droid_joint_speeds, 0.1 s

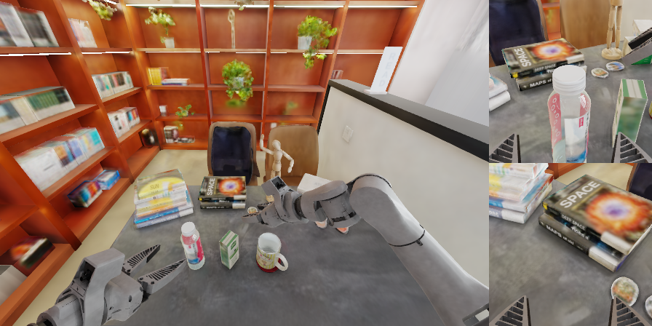R joints -63 -33 -18 -137 57 -79 -16, 337 -8 138, 52 49 -70, 67 -74 -2, 74. L joints 154 24 -32 -154 -28 12 -16, 157 227 171, 78 -36 -50, -42 -91 0, 85. Base. Camera -113 25 649, 84 -1 -55, 0 -100 0

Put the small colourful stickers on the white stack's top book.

[0.43, -0.07, -0.30, 0.53, 0.48, 0.09, -0.50, 0.37, 0.00, 0.00, 0.00, 0.00, 0.00, 0.00, 0.00, 0.28, 0.000, 0.000, 0.00]
